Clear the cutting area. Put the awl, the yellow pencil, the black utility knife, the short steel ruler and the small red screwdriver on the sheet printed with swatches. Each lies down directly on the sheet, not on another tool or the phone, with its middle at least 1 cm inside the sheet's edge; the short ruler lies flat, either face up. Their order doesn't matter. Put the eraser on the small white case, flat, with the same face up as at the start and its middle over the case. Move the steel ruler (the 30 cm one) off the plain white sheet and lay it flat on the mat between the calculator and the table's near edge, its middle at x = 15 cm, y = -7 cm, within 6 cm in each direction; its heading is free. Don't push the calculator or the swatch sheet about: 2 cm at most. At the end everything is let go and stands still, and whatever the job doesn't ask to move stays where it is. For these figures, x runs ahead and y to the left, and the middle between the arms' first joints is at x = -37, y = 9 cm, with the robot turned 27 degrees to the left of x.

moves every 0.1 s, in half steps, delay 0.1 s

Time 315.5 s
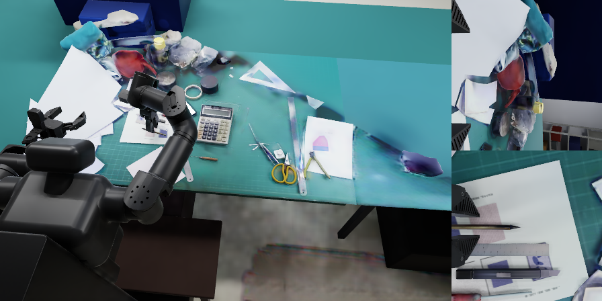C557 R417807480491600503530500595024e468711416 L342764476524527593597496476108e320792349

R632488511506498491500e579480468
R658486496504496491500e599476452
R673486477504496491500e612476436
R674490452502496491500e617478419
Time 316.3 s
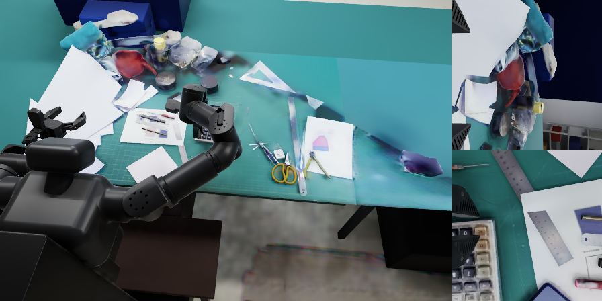C557 R475804463498600505521495598024e507706388 L342764476524527593597496476108e320792349

R551518396494492509500e560518397
R525516410496492509500e542522412
R511514431497494507500e528520434
R502510457497496505500e515512460
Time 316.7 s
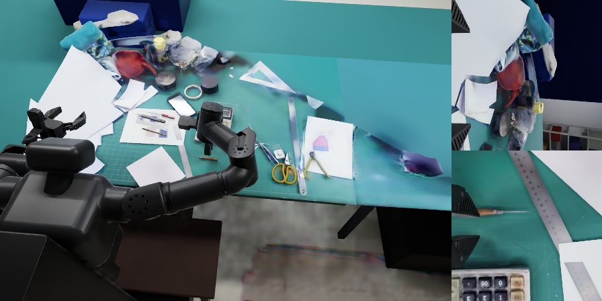C557 R482807445492600502516499599024e517709371 L342764476524527593597496476108e320792349

R501504482e505506485
hold
hold
hold
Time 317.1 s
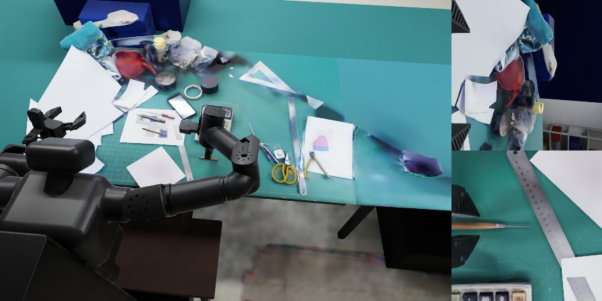C557 R482807443491600501515500599024e518710367 L342764476524527593597496476108e320792349

hold
R500506500
R500510500
R500512502
R500512500
R500510500
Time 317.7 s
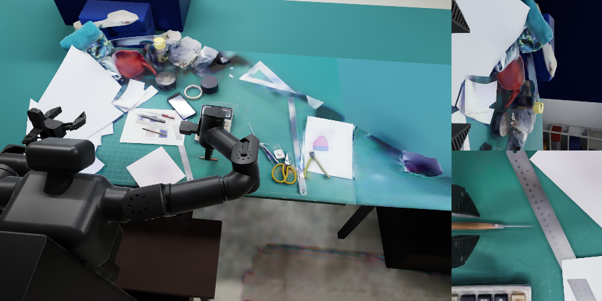C557 R482809443491600501515500599024e518710368 L342764476524527593597496476108e320792349

R502510500
R502510500
R502508500
R500508500
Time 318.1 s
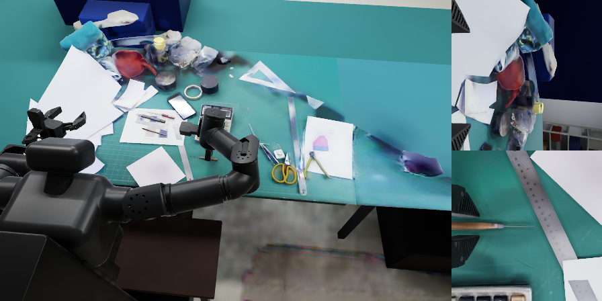C557 R482810443491600501515500599024e518710368 L342764476524527593597496476108e320792349

R500508500
R502508500
R502508500
R502508500
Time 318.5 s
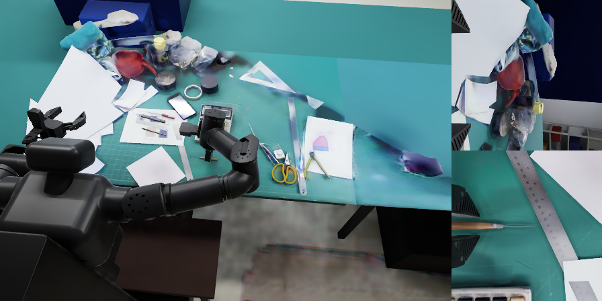C557 R482811443491600501515500599024e518710369 L342764476524527593597496476108e320792349

R500508500
R500508500
R502508500
R502508500
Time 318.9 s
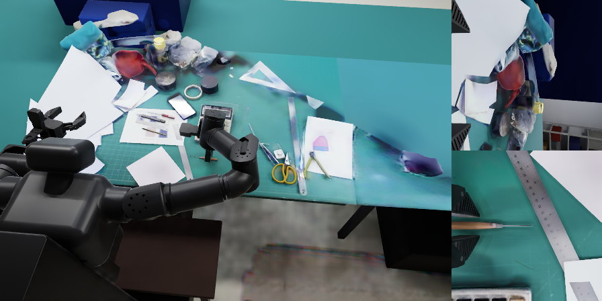C557 R482812443491600501515500599024e518711369 L342764476524527593597496476108e320792349

R502508500
R500506500
hold
hold
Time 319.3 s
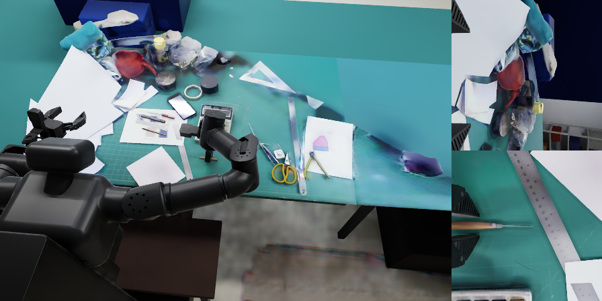C557 R482813443491600501515500599024e518711369 L342764476524527593597496476108e320792349

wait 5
R500500500500500500476
R500500500500500500476
R500500500500500500484
R502500500502500500491
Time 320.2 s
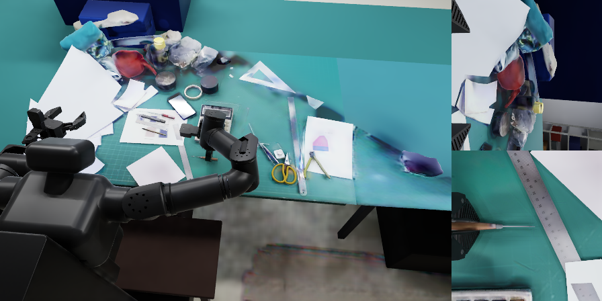C557 R482813443491600501515501599010e518711369 L342764476524527593597496476108e320792349

R502500500502500500491
R500500498500500500491
R500488498
R500476498
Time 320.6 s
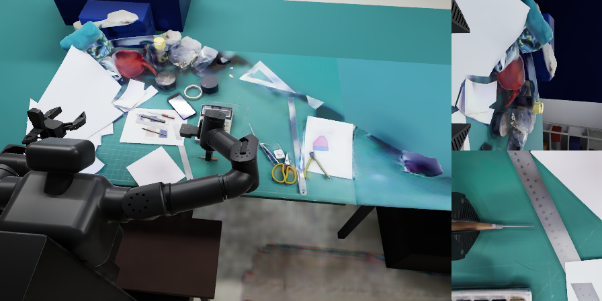C557 R482813443491600501515501599011e518711369 L342764476524527593597496476108e320792349

R500468502
R499472504
R499482506
R499492504
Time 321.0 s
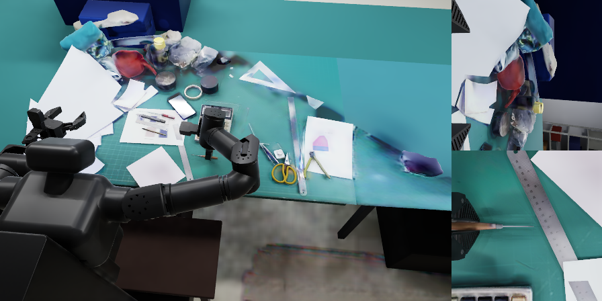C557 R482809443491600501515501599011e518710368 L342764476524527593597496476108e320792349

R500496502
R498496502
R498496502
R498496502
R498496502
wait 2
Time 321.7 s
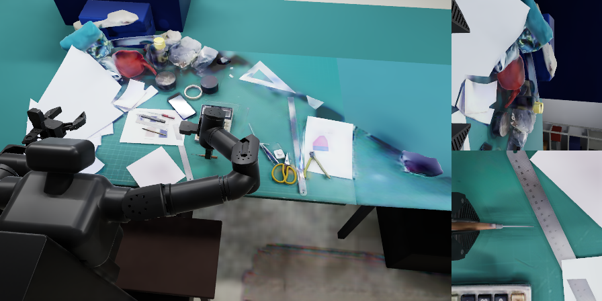C557 R482808443491600501515500599011e518710368 L342764476524527593597496476108e320792349

R497500505e499498504
R487498519500502500491e492492522
R475498537500504500491e479482549
R458496555500504500491e465472574
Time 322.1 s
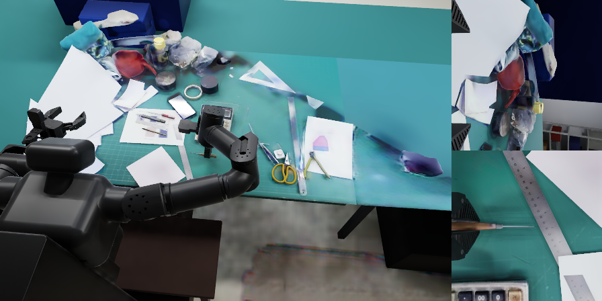C557 R479808447491600501517500599011e515708373 L342764476524527593597496476108e320792349

R442496568500506500491e450468591
R425494576500508498491e434466602
R405494579500508498491e417468608
R383494578502506498491e400470607
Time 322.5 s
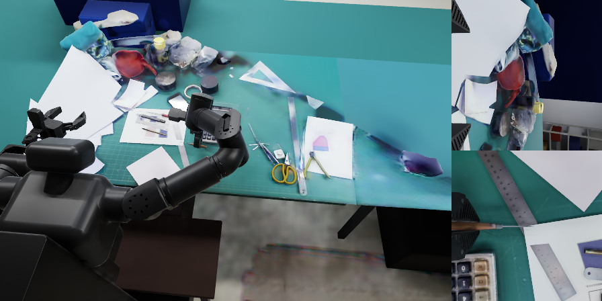C557 R464806461490600501523501597011e503702391 L342764476524527593597496476108e320792349

R369498570504508497491e387474599
R358498556502506498491e379480589
R353500540502506498491e376488575
R353502528e379494560
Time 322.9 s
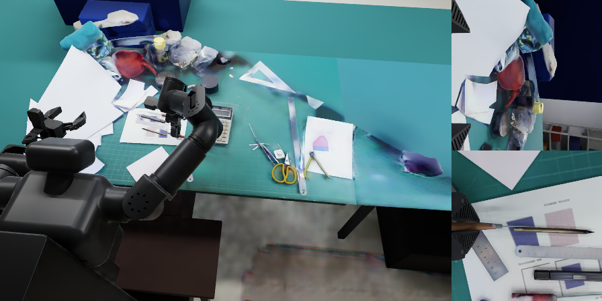C557 R436806472491600503529500596011e482697408 L342764476524527593597496476108e320792349

R364506512500502498491e386498544
R384506502500504500491e404500531
R412506497e428502520
R448504496e455502511
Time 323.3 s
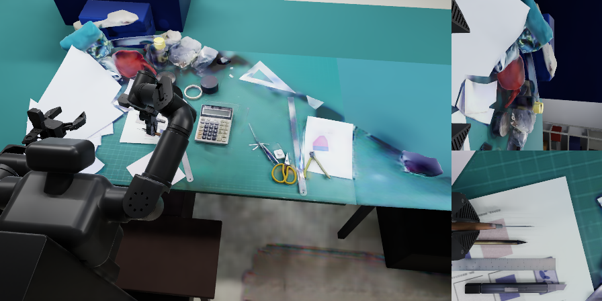C557 R412807473491600503531500595011e464697416 L342764476524527593597496476108e320792349

R479502498e478504504
R496502503
hold
hold
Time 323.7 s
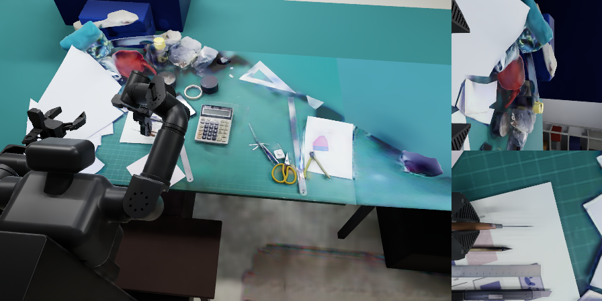C557 R410807473491600503531500595011e460697417 L342764476524527593597496476108e320792349

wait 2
R500512500e494508503
R500532500e493520505
R502540498e493526507
R504528497e495518505
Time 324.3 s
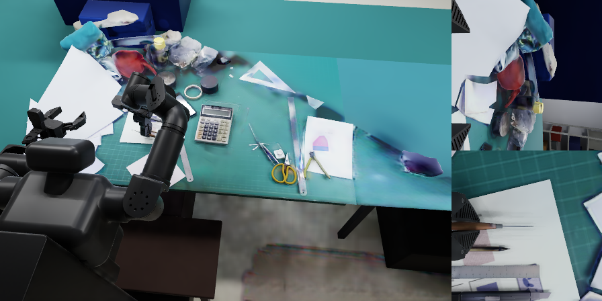C557 R409810473491600503531500595011e460698417 L342764476524527593597496476108e320792349

R502510500
hold
hold
hold
R502500502500500498530
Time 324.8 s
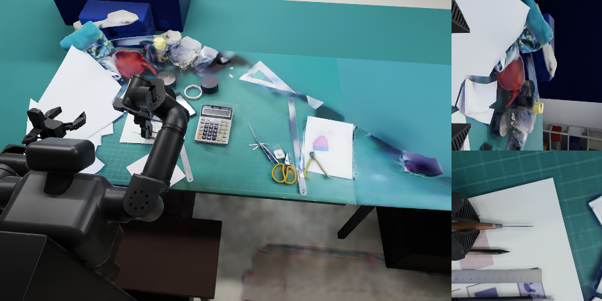C557 R410812473491600503531500595011e459700417 L342764476524527593597496476108e320792349

R502500502500500498530
R502500500498500500526
R502500500498500500510
hold
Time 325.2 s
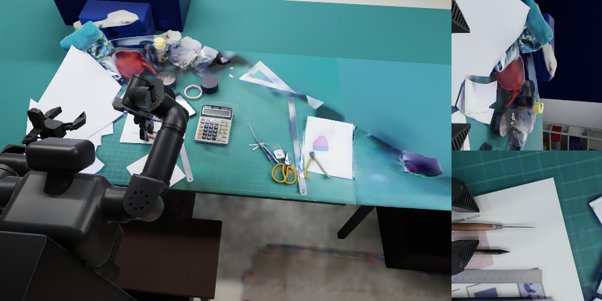C557 R410812473491600503531500595039e459700417 L342764476524527593597496476108e320792349

hold
hold
hold
R500488500
R500476500
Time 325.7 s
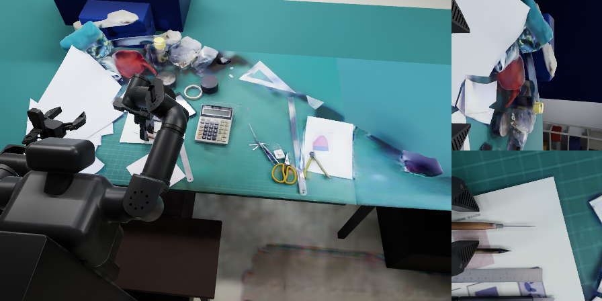C557 R410812473491600502531500595039e459700417 L342764476524527593597496476108e320792349

R500468500
R498468500
R496466501
R496478501e514502497
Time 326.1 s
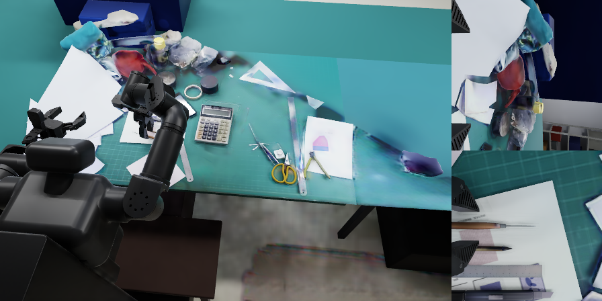C557 R410806473492600502531500595039e459697417 L342764476524527593597496476108e320792349

R496490501e512508500
R495500495
R495500495
R496498499
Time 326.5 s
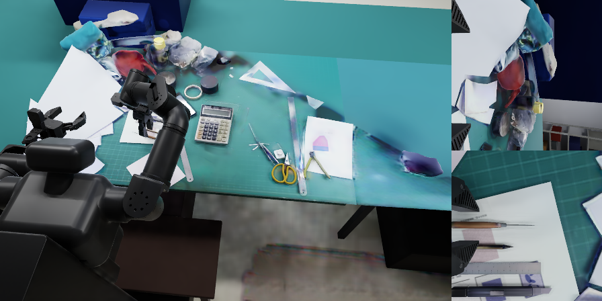C557 R410805473492600503531500595039e460697416 L342764476524527593597496476108e320792349

R496498499
hold
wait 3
R504502499500502500500e504500499
R512504498502506502500e510498498
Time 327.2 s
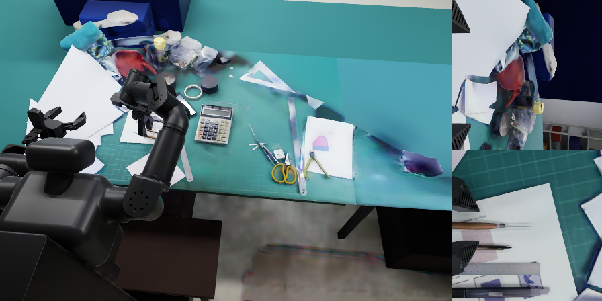C557 R410805473491600502531501595039e461697416 L342764476524527593597496476108e320792349

R522506498502514502500e517494495
R536506497500520502500e521492494
R546506495500524502500e529490490
R558508493502530502500e534488487
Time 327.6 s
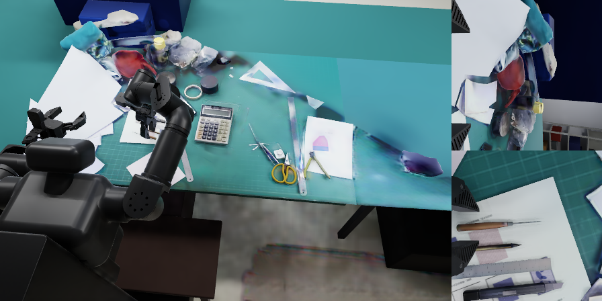C557 R415806472489599504543501590039e465696415 L342764476524527593597496476108e320792349

R565508490502536500500e538486485
R573508486500540498500e540488484
R574506482500542498500e543488481
R577506477498544498500e545488479
